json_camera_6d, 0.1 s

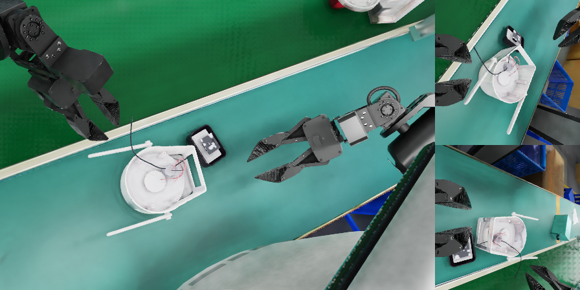R 76 43 784, -86 41 31, -42 -90 3, 29. L -196 -29 726, 30 52 80, -51 79 -33, 25. Camera 849, 32 -18 -93
{"right": {"position": [0.076, 0.043, 0.784], "rotation": [-0.297, 0.107, -0.949, -0.425, -0.905, 0.031], "gripper": 0.029}, "left": {"position": [-0.196, -0.029, 0.726], "rotation": [0.806, 0.309, -0.505, -0.512, 0.793, -0.331], "gripper": 0.025}}

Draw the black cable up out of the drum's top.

{"right": {"position": [0.076, 0.043, 0.784], "rotation": [-0.297, 0.107, -0.949, -0.425, -0.905, 0.031], "gripper": 0.030}, "left": {"position": [-0.199, -0.040, 0.705], "rotation": [0.806, 0.309, -0.505, -0.512, 0.793, -0.331], "gripper": 0.026}}
